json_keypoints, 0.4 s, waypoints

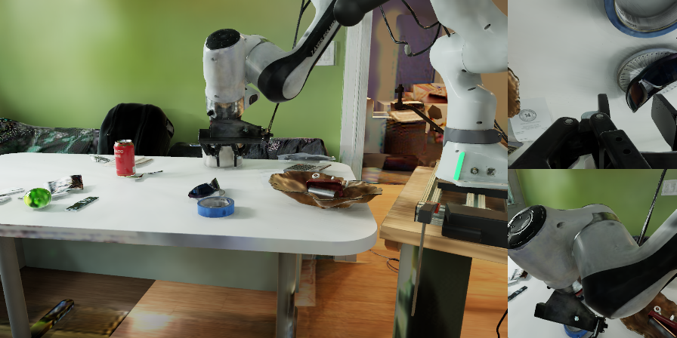R 530 363 124, 29 -42 -86, 83 56 1, 41. Camera -30 1141 352, 51 -83 -25, -85 -52 0
{"arm": {"points": [494.9, 413.2, 227.0, 504.4, 346.2, 123.2, 555.3, 380.4, 123.9]}}

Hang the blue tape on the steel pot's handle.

{"arm": {"points": [448.7, 484.2, 186.2, 452.4, 413.9, 84.5, 505.7, 442.4, 84.7]}}
